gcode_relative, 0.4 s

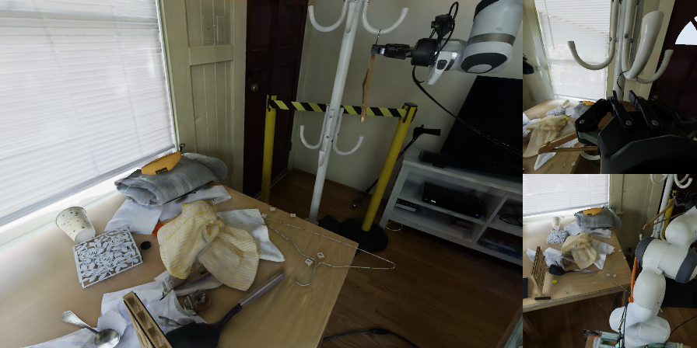R 729 -121 581, 79 61 0, 61 -79 6, 34. Camera 146 672 642, 72 -47 -52, -52 -85 5

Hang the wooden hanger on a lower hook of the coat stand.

G91 G1 X-0.2 Y-0.1 Z-0.4 A-0.1 B-0.1 C0.0 S34.0
